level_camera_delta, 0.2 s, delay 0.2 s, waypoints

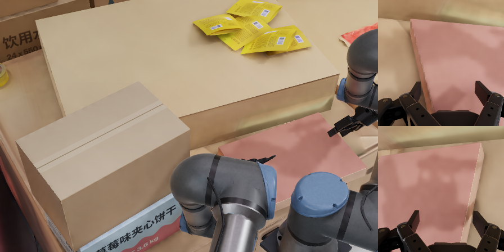R 510 1428 1355, -64 77 1, 66 54 52, 87. L 208 1441 1160, 13 64 75, 95 -31 10, 88. Camera 1311, 0 71 70, 100 0 0

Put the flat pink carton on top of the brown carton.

R498506500500500500499 L500506500501499501500
